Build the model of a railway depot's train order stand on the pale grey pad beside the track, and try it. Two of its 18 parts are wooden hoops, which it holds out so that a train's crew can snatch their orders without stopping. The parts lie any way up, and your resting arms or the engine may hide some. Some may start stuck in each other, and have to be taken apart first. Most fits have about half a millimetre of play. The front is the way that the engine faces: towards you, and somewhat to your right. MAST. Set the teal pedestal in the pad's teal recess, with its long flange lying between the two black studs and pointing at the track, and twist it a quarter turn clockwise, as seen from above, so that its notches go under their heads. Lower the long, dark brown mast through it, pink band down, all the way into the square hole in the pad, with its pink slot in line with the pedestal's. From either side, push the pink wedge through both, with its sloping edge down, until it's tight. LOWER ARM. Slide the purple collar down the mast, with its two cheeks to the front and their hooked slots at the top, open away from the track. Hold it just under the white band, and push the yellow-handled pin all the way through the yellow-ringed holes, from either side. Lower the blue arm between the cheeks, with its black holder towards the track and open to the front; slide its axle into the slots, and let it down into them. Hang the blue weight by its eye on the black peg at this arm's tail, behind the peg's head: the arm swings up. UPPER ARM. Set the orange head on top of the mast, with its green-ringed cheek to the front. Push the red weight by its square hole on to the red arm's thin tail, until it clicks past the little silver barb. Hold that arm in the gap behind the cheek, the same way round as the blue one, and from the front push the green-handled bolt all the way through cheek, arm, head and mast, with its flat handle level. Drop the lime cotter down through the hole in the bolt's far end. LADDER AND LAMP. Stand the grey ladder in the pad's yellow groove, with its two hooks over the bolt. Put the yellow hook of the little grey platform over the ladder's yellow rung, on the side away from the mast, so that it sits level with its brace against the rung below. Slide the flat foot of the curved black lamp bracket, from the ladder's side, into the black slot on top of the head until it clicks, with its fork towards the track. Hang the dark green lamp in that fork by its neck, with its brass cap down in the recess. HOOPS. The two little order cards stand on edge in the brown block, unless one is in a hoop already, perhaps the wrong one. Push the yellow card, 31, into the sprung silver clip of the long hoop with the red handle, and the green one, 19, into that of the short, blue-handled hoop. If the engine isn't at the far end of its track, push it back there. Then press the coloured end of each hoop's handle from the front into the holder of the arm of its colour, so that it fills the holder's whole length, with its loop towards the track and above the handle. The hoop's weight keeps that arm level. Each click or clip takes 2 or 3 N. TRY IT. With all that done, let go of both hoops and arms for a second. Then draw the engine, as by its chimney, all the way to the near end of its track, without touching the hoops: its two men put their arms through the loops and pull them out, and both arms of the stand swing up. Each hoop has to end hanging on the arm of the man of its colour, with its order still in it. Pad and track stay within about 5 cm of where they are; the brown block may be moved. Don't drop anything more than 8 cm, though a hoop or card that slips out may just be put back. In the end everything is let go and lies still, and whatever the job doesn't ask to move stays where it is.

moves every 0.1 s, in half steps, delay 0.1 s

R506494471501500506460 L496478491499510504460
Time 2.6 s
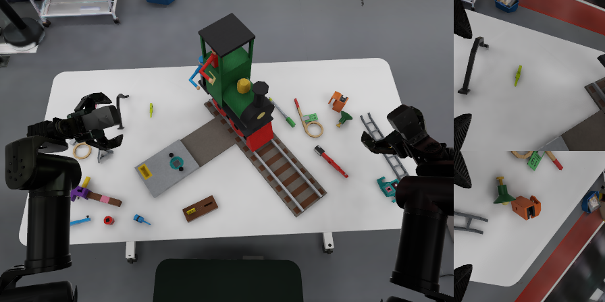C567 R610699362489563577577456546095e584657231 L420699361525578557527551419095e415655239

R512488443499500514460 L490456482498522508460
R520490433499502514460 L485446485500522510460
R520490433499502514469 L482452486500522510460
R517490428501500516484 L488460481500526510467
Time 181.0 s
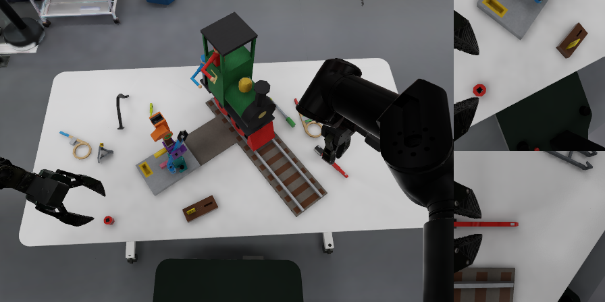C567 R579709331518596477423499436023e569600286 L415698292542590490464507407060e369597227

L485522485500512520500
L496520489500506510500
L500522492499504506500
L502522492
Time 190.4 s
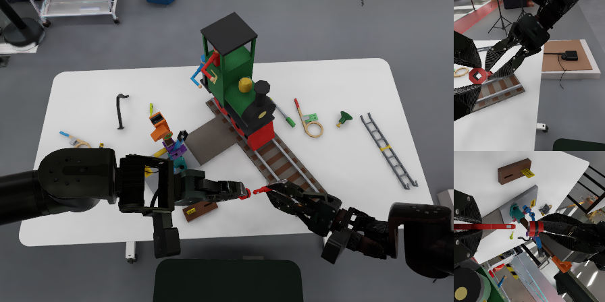C567 R524683303418526550520430569008e625604238 L509670296577563510437578496023e384602258

R489490494498504502492
R489490496497504504492
R489490496
R493496496
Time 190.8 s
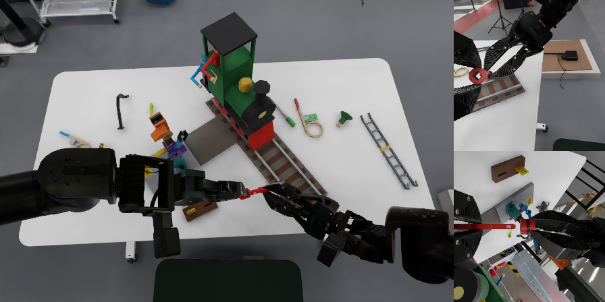C567 R522681302418525552523432569008e625604237 L509670296577563510437578496023e384602258

R496498497
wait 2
R499502504
R501504506502500502492
R495498503
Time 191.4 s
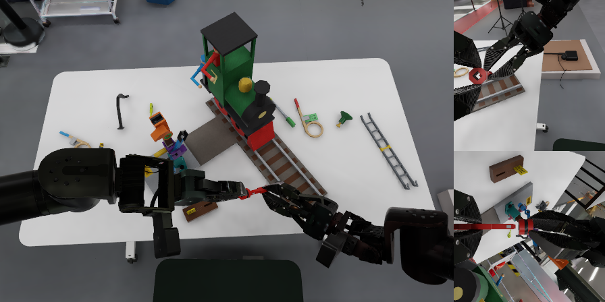C567 R522681303418524552524432569008e625604237 L509670296577563510437578496023e384602258

R490496498
R487490495
R489490496
R491490496
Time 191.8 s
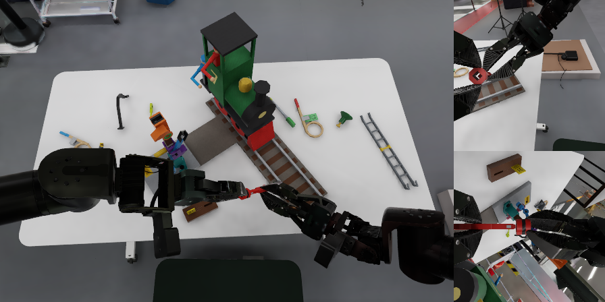C567 R520680302418524552524432569008e625604238 L509670296577563510437578496023e384602258

R491490496
R494492499
R496496499
hold
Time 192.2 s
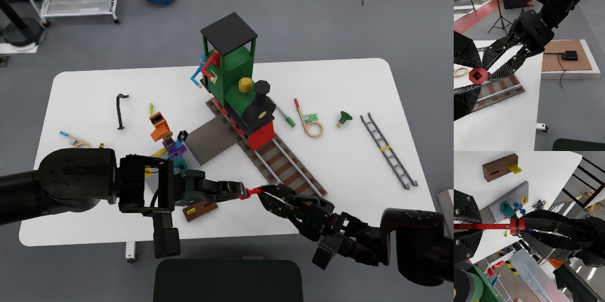C567 R519679301418524552524432569008e625604237 L509670295577563510437578496023e384602258

hold
R494494499
R489490496
R485486493500498502492
R484484490
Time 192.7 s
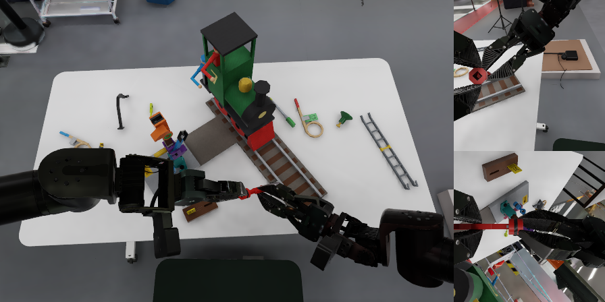C567 R518678301418524552524432569008e625604237 L509670296577563510437577496023e384602258

R483484492
R485486493
R483484492
R483484492500498502492
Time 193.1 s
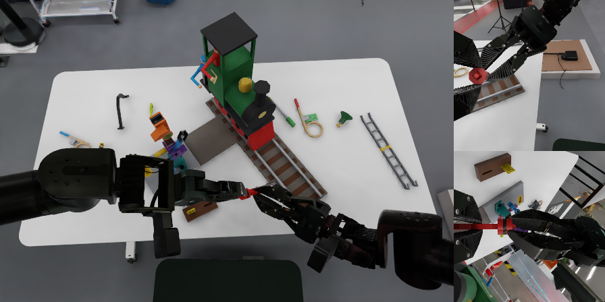C567 R516676300418524552524432569008e626604237 L509670295577563510437578496023e384602258

R489490494
R496496497
R496496497
R496496497
R496496497
R496496497
R496496499
R496496499
R496496499
R498496500
R498496500
R498496500
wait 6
R498498498500500500514
R498500498500500500514
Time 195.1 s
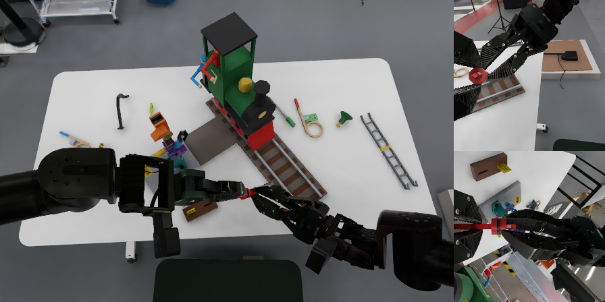C567 R514674299417523551524432569009e626603237 L509670296577563510437578496023e384602258

R500502500500500500512
R513518509499502496505
R509514506
R506508501
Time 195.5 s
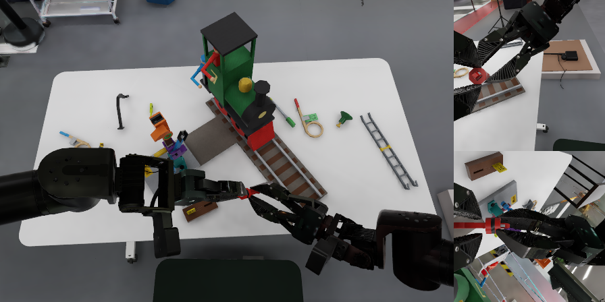C567 R513673299417522550524432569020e626603237 L509670296577563510437578496023e384602258

R504506501
R502504500
hold
hold
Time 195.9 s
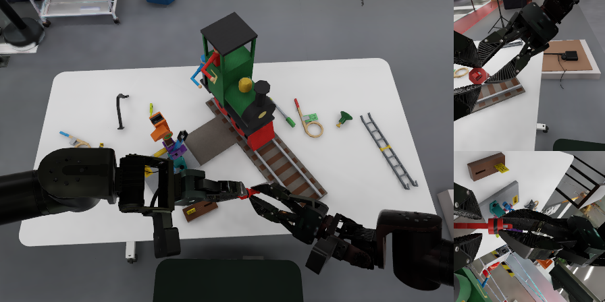C567 R514674299417523551524432570020e626603236 L509670296577563510437578496023e384602258

R521496488
R542490476
R564490489496508501500
R573492505489512504500
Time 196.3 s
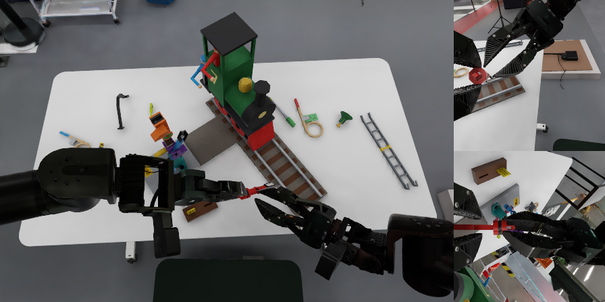C567 R519673296417523551524433570020e627602232 L509670296577563510437578496023e384602258

R549496510493510503500
R536506534489514502500
R528510555482518507500
R527510557485516505500
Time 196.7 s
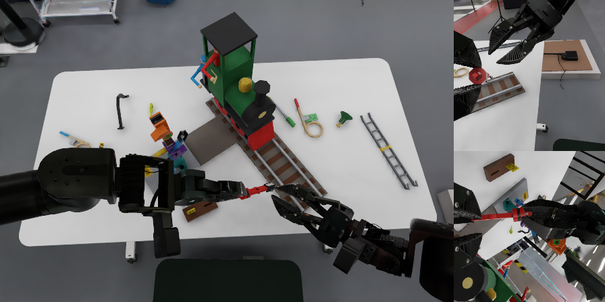C567 R529674300421526556533441573020e629599226 L509670296577563510437578496023e384602258

R523508556487514505500
R528510563482518507500
R525510558485516505500
R523512556485516505500
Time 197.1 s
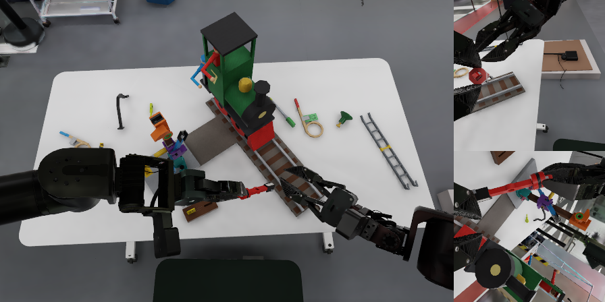C567 R534677312428530562544452576020e628600230 L509670296577563510437578496023e384602258

R526518561482516507500
R523518556484516507500
R523520556487516505500
R523528558485516505500
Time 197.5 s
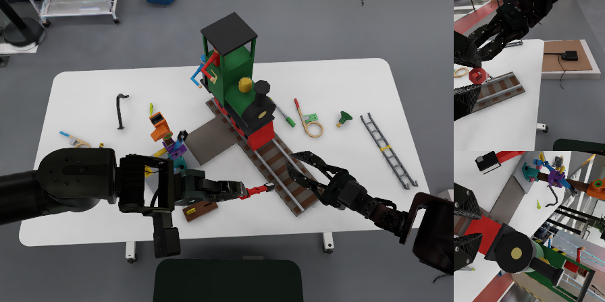C567 R540681323434535566556464575020e627601234 L509670296577563510437578496023e384602258

R525528558485516505500e490520520
R523532556484516507500e488522520
R526536554482516507500
R526542554483516505500
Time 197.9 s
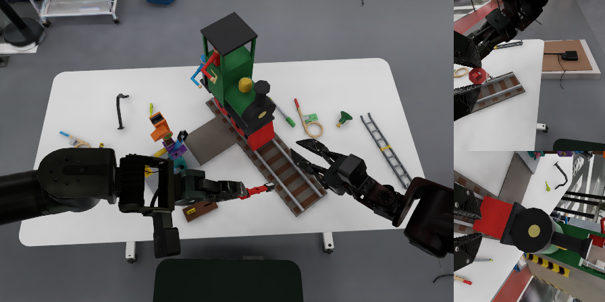C567 R546687334440541569566475571020e625604239 L509670296577563510437578496023e384602258

R511520535491510504500
R510524533491508504500
R517536544487512505500
R525542558485516505500
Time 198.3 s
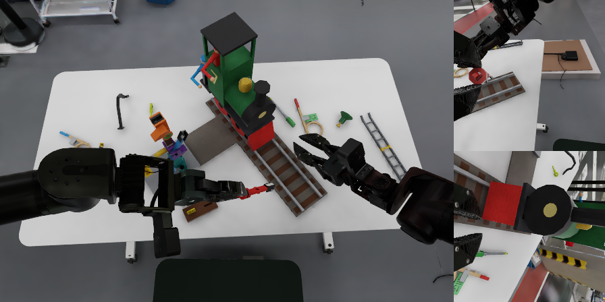C567 R550694342445546570573484567020e622607244 L509670296577563510437578496023e384602258

R513526537489510504500
R513526535489510504500
R516534542487512503500
R517534544489512504500
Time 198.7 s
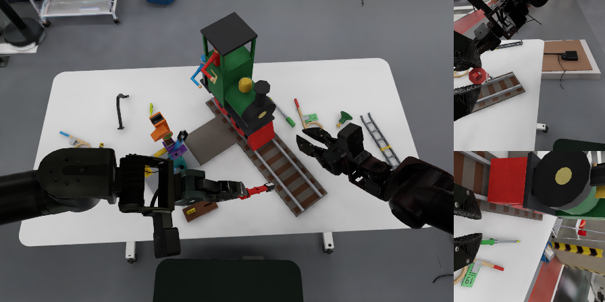C567 R554701351450551570579493561020e618610250 L509670296577563510437578496023e384602258

R511526537491510504500
R506516522496506501500
R494510517498502502500
R492512519
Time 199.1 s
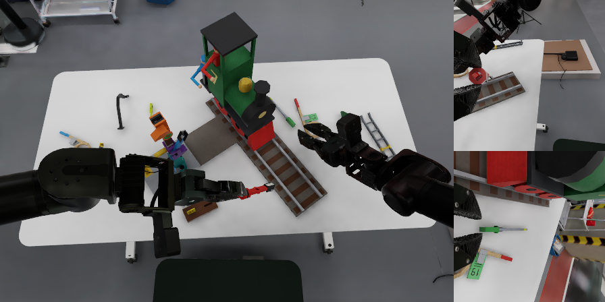C567 R557706357453554570582498557020e614613254 L509670296577563510437578496023e384602258

R492512521
R492510517500502500500
R493508515
R493508513498502502500
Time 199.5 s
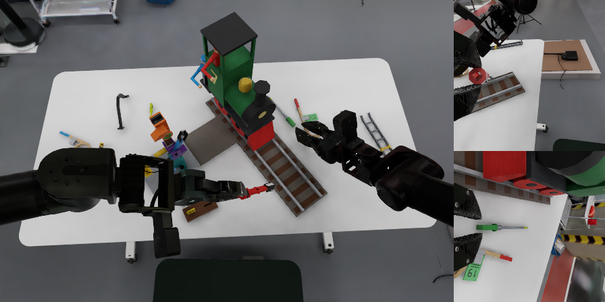C567 R556708360454554570583498556020e612615256 L509670296577563510437578496023e384602258

R493508513e491516502
R493506513e491516502
R494504509
R495502503
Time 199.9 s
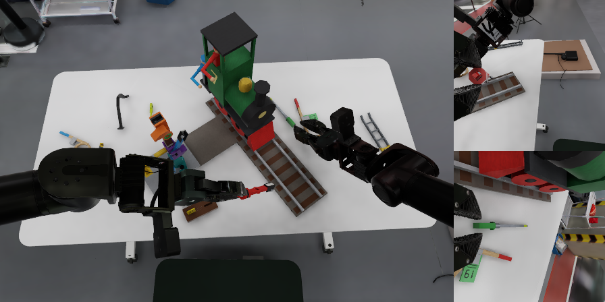C567 R555710362454555570583500555020e610617257 L509670296577563510437578496023e384602258

R497498504
R497498504
R497498504
R498498502
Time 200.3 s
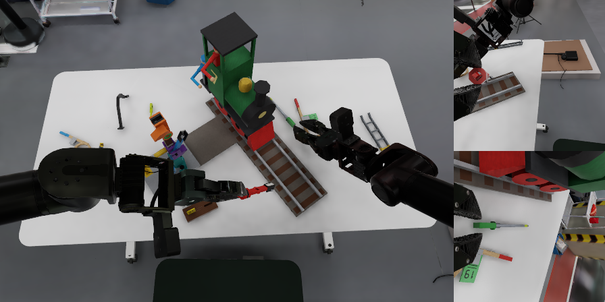C567 R555711363454555570583499555020e609617258 L509670296577563510437578496023e384602258

hold
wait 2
R494506509
R489512514
R485512513
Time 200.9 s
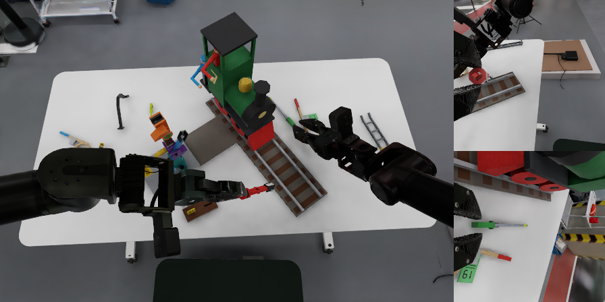C567 R554711364454555570583499555020e608618258 L509670296577563510437578496023e384602258

R489510512
R494508507
R494506507
R492508509
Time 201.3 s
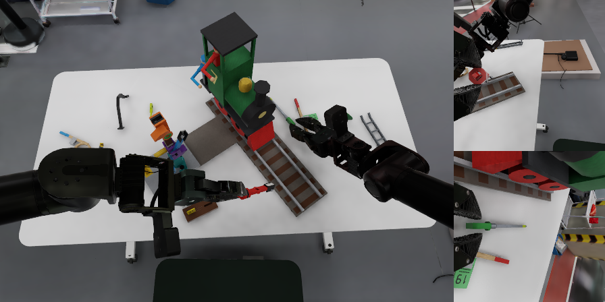C567 R552713366454555570583499555020e606620260 L509670296577563510437578496023e384602258

R492508511
R492508511
R495506505
R496502501
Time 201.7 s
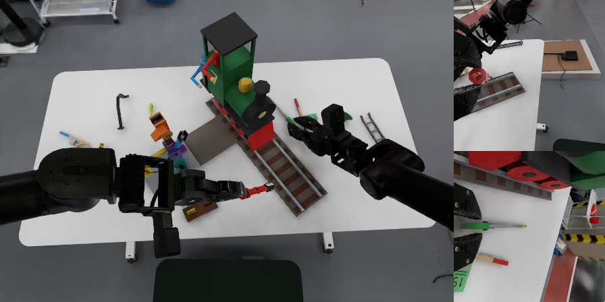C567 R551714368454555570583499555020e604621261 L509670296577563510437578496023e384602258

hold
hold
hold
R500500500500502500479
R500500500500502500479
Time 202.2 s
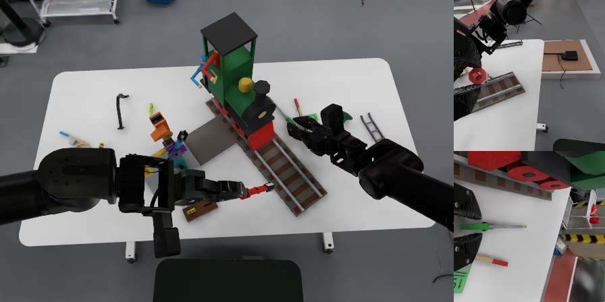C567 R551714368454555570583499555017e603621262 L509670296577563510437578496023e384602258

R498500500500500500486
R502500500500500500492
R502500500500500500492
R502500500500500500492
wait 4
R500470500 L480498506495496487490
R498440500 L460496514489490473490
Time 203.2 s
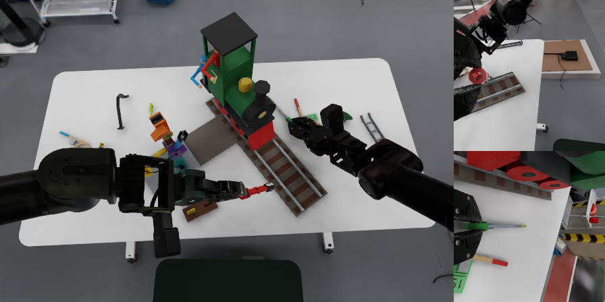C567 R551714367454555570583500555009e604621261 L509669295578561509439579496023e384602257

R499444504 L462504517491490482490
R498442502499500504492 L471504510493494486490
R494438491 L474496507491494482490
R493418496499500506491 L462502517490490480490
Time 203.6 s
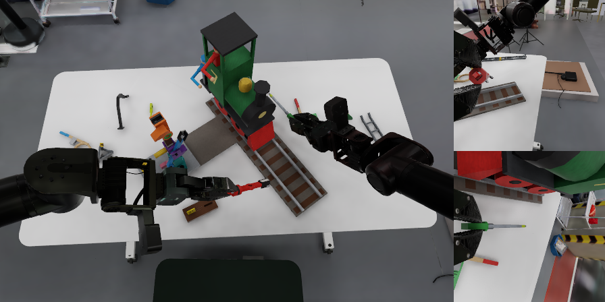C567 R550704366454556569583501555009e609615260 L503668298586550510451587488023e380603252

R494442501 L476502507492494488490
R494444499499500504491 L476502507492494488490
R492438490497500505491 L476494507491494482490
R489416494499500506491e528474473 L464502515490492480490
